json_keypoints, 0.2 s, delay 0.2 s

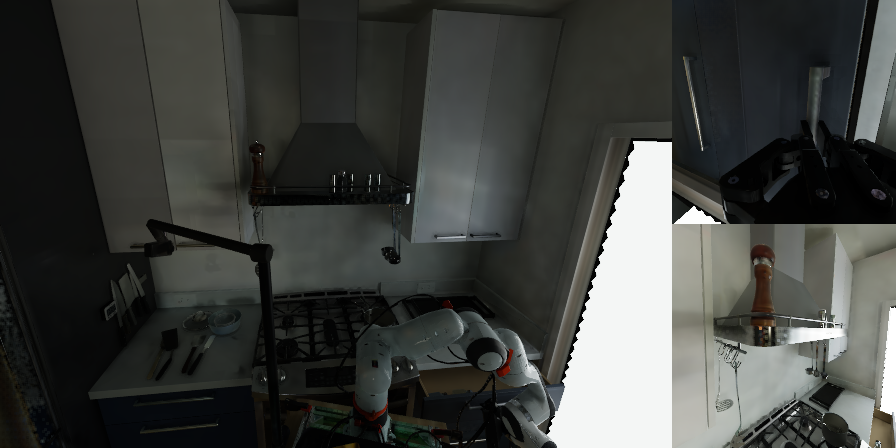R 306 -473 -76, 83 31 -46, 43 15 89, 13. Camera -803 -41 1051, 94 20 -29, 21 -98 1
{"arm": {"points": [205.4, -509.7, -20.8, 298.4, -475.5, -90.4, 312.6, -470.5, -61.2]}}

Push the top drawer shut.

{"arm": {"points": [291.8, -483.4, -20.7, 387.0, -449.9, -86.4, 396.0, -446.8, -68.8]}}
